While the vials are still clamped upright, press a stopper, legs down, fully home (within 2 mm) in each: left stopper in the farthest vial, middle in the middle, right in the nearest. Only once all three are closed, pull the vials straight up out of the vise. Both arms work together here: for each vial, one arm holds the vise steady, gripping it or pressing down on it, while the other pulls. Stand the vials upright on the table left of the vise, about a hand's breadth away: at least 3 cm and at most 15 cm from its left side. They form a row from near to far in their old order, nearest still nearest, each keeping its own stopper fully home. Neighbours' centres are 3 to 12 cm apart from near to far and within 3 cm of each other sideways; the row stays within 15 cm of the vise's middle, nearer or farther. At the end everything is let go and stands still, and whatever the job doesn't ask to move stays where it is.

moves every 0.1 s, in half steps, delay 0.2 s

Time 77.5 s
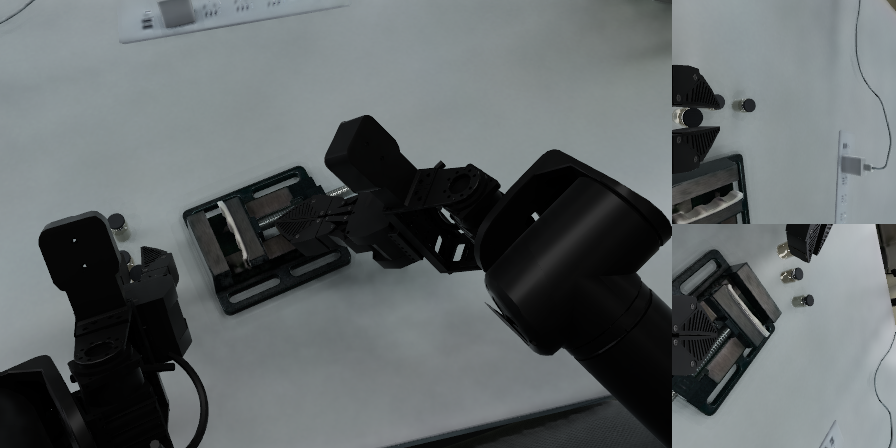C562 R489686340431567527536500593000e588645258 L452678326477569568595500532018e423649209

L491520493
L495520495
L495524493
L497524491
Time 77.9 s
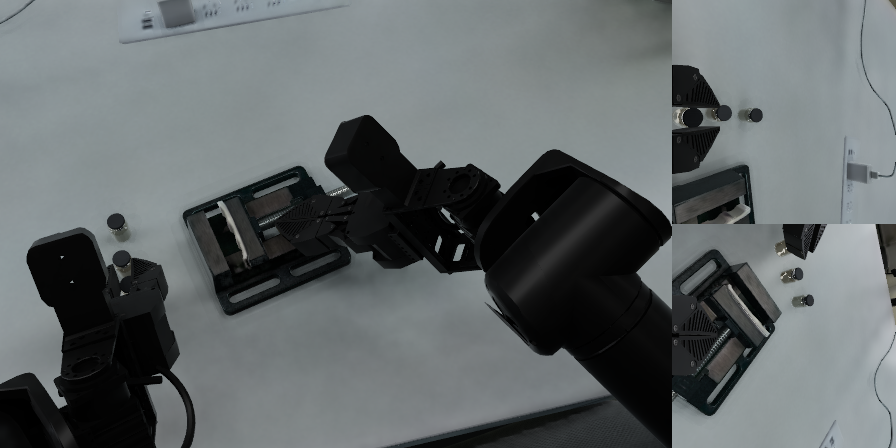C562 R489686340431567527536500593000e588645258 L449682325477569569595500532018e421649206

L499524492
L499520494
L499518494
L501518496
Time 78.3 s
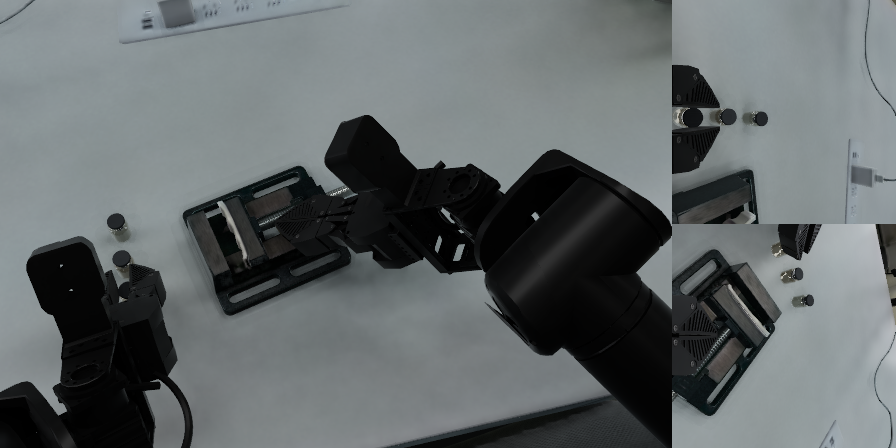C562 R489686340431567527536500593000e588645258 L448685325477569569595500532018e421649205

L501514494
L503510494
L503508496
L503508496
